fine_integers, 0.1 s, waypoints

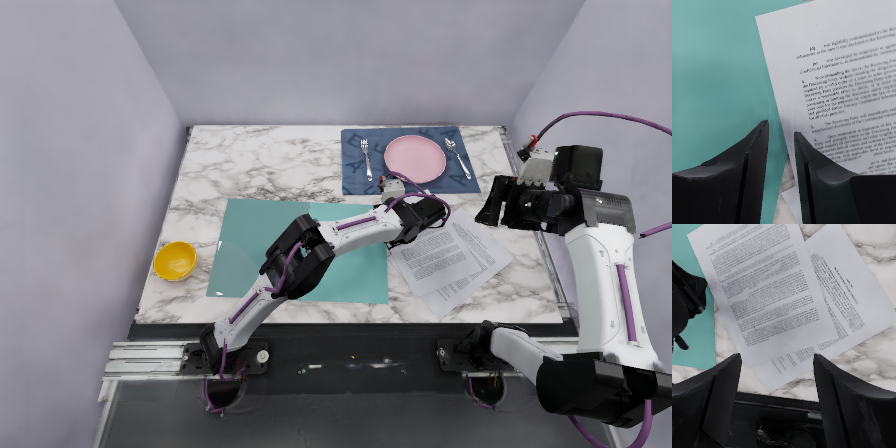R 255 -308 237, 60 17 -78, 0 -98 -21, 59. L 328 -101 46, 64 11 -76, 16 -99 -2, 20. Camera -108 44 852, 49 -1 -87, -1 -100 0
25497,-30838,23722,-27891,955,-9364,5949,32808,-10057,4603,-28773,-2153,-10520,1977

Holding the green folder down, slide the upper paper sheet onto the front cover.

25496,-30848,23667,-27870,982,-9431,6032,33964,-9779,3651,-28549,-2422,-10525,1964
